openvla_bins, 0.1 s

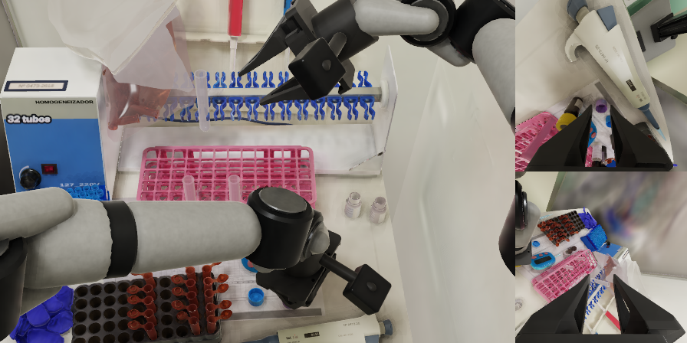R 1 -97 720, -79 44 43, -58 -76 -30, 37. L 50 157 844, 1 62 78, -50 68 -54, 28. Camera 786, 0 -63 -78

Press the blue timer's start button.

128 128 128 128 128 128 108 126 124 128 145 127 117 57
